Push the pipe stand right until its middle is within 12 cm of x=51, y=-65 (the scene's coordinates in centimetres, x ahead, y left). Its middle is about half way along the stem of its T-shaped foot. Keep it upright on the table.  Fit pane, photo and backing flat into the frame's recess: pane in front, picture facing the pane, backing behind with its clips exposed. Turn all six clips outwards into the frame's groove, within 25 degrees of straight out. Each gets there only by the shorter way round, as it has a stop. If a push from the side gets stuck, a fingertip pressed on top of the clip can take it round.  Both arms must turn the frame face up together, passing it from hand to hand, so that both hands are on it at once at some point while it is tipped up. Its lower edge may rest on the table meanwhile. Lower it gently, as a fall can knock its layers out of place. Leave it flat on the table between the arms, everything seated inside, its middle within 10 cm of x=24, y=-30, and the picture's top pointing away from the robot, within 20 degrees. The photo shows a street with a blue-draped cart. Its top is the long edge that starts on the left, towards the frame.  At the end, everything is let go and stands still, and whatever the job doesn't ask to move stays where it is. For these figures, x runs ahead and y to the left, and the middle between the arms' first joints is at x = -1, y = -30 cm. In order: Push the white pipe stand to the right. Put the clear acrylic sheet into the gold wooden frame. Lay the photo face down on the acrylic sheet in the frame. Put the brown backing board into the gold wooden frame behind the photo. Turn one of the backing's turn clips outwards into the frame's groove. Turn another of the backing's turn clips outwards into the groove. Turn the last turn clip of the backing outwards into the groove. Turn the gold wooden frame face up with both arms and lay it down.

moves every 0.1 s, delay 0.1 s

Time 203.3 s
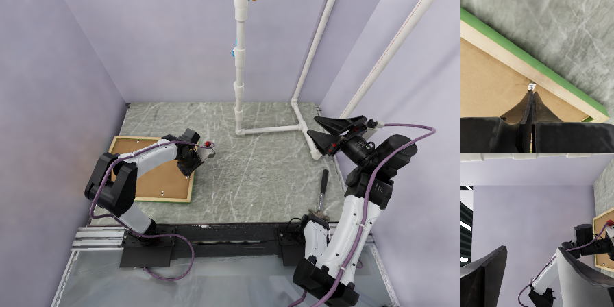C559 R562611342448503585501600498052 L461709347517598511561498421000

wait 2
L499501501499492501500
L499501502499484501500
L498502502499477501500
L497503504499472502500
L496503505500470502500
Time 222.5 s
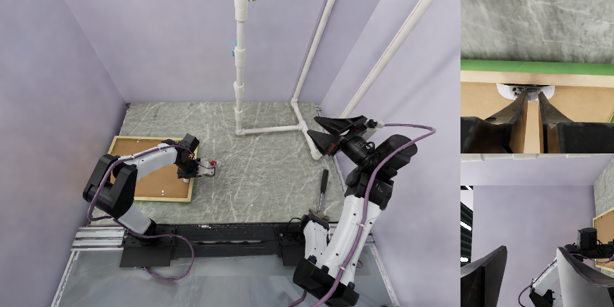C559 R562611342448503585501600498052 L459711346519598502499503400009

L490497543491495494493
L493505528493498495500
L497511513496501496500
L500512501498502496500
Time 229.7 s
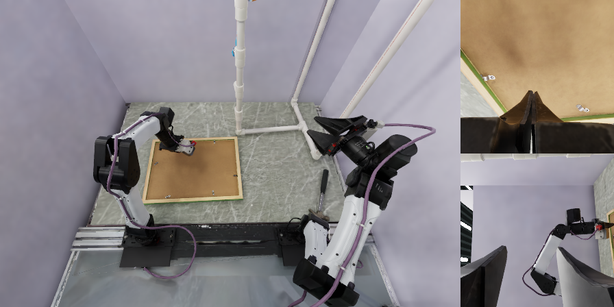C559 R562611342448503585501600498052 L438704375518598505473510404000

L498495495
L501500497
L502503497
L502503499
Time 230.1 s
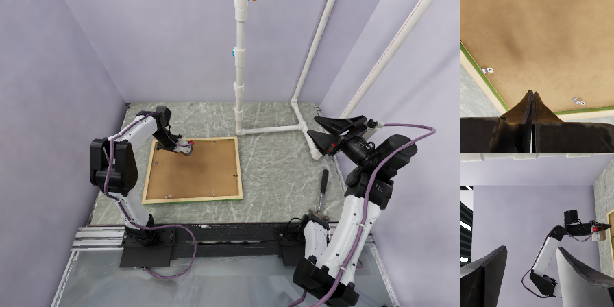C559 R562611342448503585501600498052 L437702374519598506473511404000

L501502500
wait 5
L487505498499500501500
L477508495498501501500
L469510493497501501500
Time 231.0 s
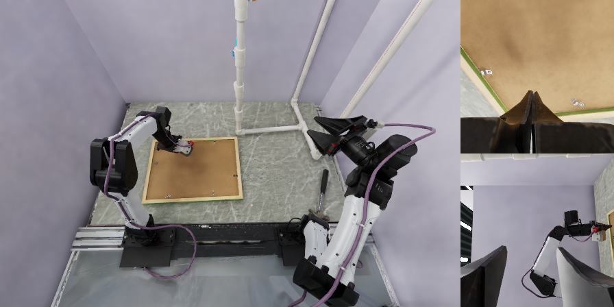C559 R562611342448503585501600498052 L436703374520598505473510404000

L469510492497501501500
L476508493498502501500
L486507494498503501500
L490507494498503501500
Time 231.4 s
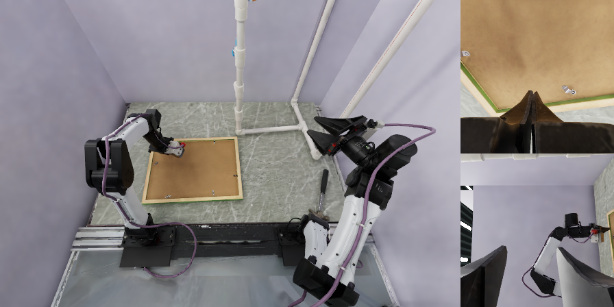C559 R562611342448503585501600498052 L427705372519598503474508404000

L491507495498502501500
L491509494497501501500
L490509494497501501500
L490510494496501501500
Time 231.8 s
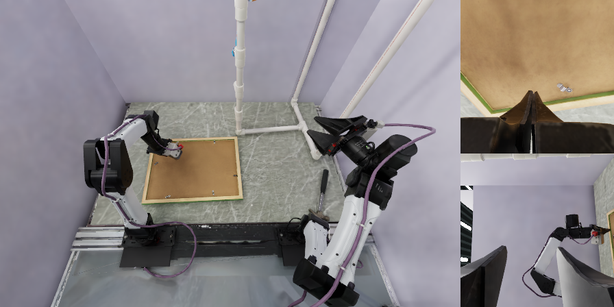C559 R562611342448503585501600498052 L425706371519598502472507404000

L490511494496501501500
L490512493495500501500
L493511493496500501500
L495510494496500501500
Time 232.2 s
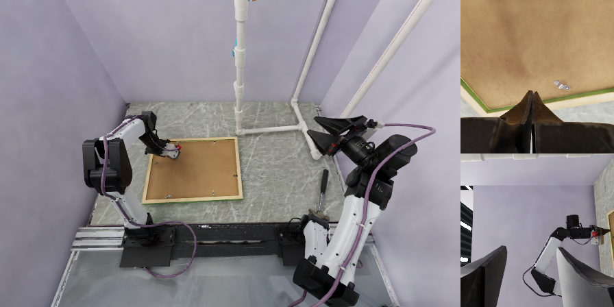C559 R562611342448503585501600498052 L423707371519598501471506404000

L496508495497500501500
L497506497
L496506497
L496506497
L497506497
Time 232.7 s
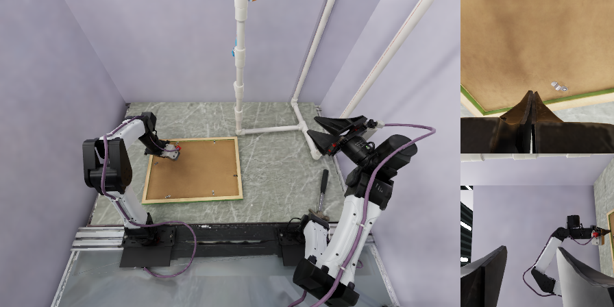C559 R562611342448503585501600498052 L423708370519598500471505404000

L497505497
L498502498
hold
hold
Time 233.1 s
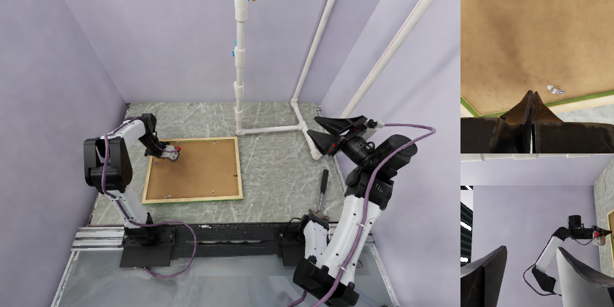C559 R562611342448503585501600498052 L423709369519598498471503404000

hold
hold
hold
hold
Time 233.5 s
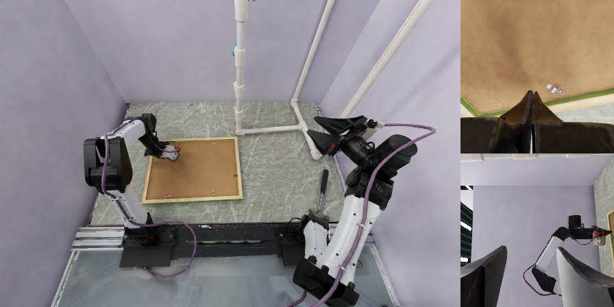C559 R562611342448503585501600498052 L422709369518598498471503404000

L497500497
L495500494
L493501491
L493499492
L494496494
L495493497503501500500
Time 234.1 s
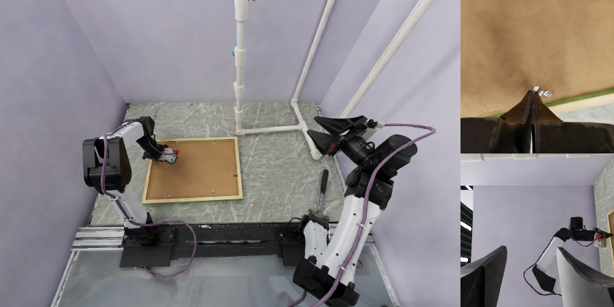C559 R562611342448503585501600498052 L420712365518598495472500404000

L495492498504501500500
L496491500504501500500
L498492501504501500500
L500492503504501500500
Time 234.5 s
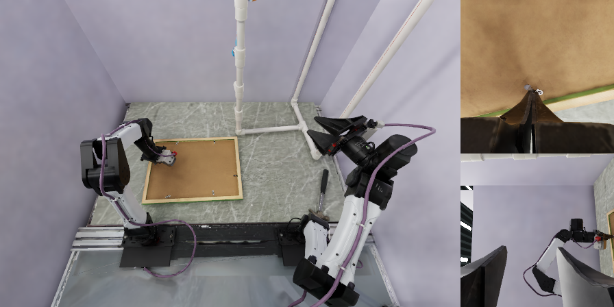C559 R562611342448503585501600498052 L418712363519598494472499404000

L501492503504501500500
L501492503504500500500
L501492503504500500500
L501492504504500500500
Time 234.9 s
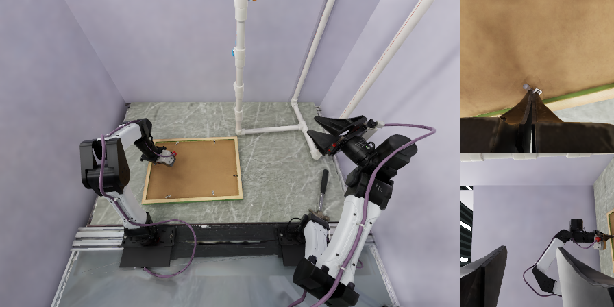C559 R562611342448503585501600498052 L418712363519598494471500404000

L501495504503500500500
L501498502
hold
hold
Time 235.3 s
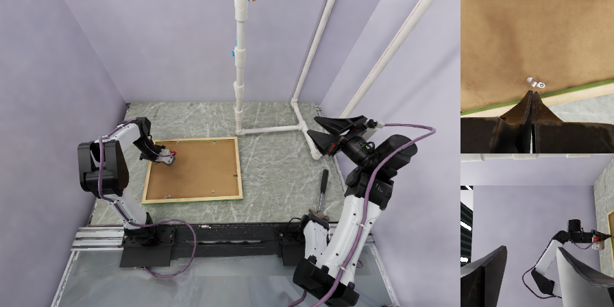C559 R562611342448503585501600498052 L418710364518598497471503404000

hold
L501509498497500500500
L502517496494500499500
L502521494493500499500
L502524493491500499500
L502525487490500499500
L503525481489500499500
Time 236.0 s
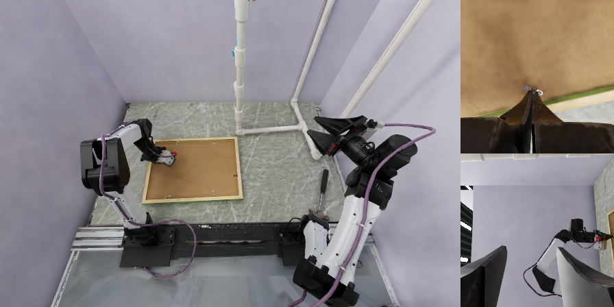C559 R562611342448503585501600498052 L418713363519598494471500404000

L502525483489492500500
L500525485489484500500
L499525487489476501500
L497525488489472502500
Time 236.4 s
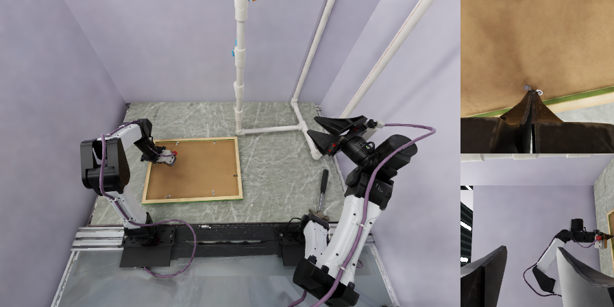C559 R562611342448503585501600498052 L418713364519598495477500403000

L497525488489469502500
L497525487489468502500
L497525487488468502500
L497524487488467502500
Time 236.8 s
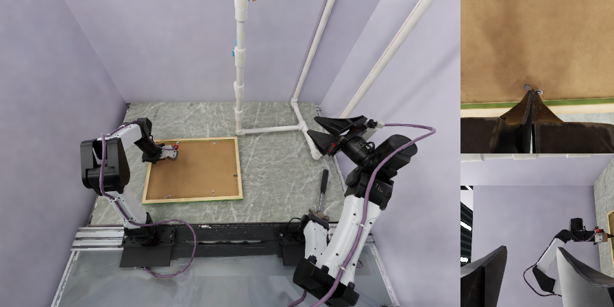C559 R562611342448503585501600498052 L418713364519598499499499400000

L497525487488467501500
L497524487488467501500
L496524486488467501500
L496524486488466501500
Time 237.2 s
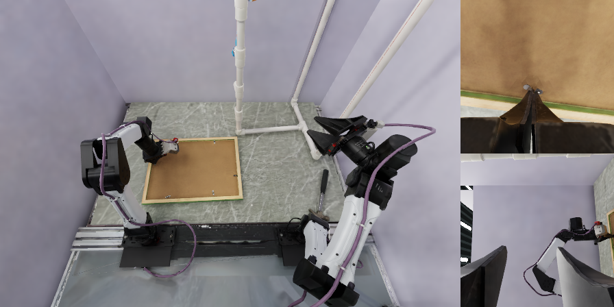C559 R562611342448503585501600498052 L417713364518598503530498405000

L496524486488466502500
L496524485488466502500
L496524485487466502500
L496524485488466502500
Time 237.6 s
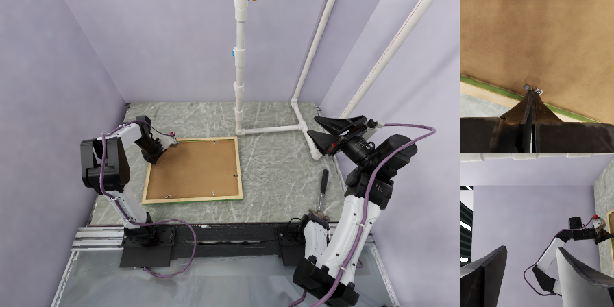C559 R562611342448503585501600498052 L417713365515599506555497417000

L495524484487466502500
L495524483488466502500
L495524483488466502500
L494524482488466502500
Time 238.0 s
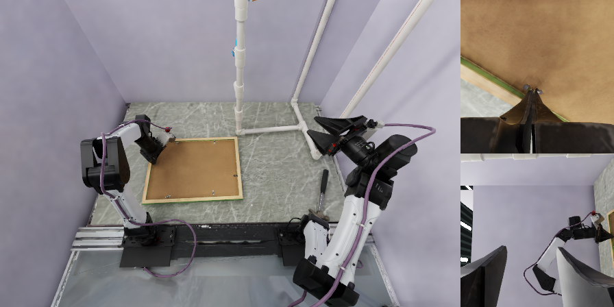C559 R562611342448503585501600498052 L416713365512599509576496435000

L494524481487466503500
L494524480487466503500
L494523480487466504500
L494523479487466504500
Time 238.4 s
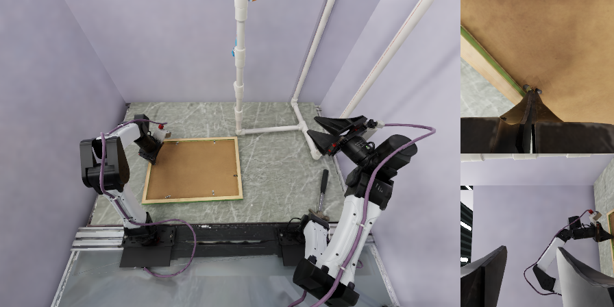C559 R562611342448503585501600498052 L416713365508599511591497460000

L494523479487466504500
L495523479488466503500
L495523480488466503500
L496522480488466503500
